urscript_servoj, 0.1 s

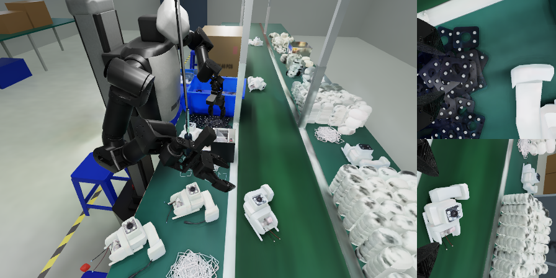R joints 20 -8 -27 -154 19 70 60, 373 -337 246, 78 21 -59, 28 -96 2, 92. L joints -74 79 -114 -142 -15 54 -59, 251 311 85, -2 7 -100, -96 27 4, 54. Camera 347 -840 819, -10 78 -62, 99 13 0
servoj([0.3419, -0.1419, -0.4792, -2.6874, 0.3292, 1.2283, 1.0522]) # right
rq_move(0) # right
servoj([-1.2839, 1.3830, -1.9913, -2.4703, -0.2595, 0.9410, -1.0298]) # left
rq_move(105) # left

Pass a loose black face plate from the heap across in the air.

servoj([-1.2784, 1.3004, -2.0244, -2.4287, -0.3167, 0.9711, -1.0794]) # left
rq_move(108) # left
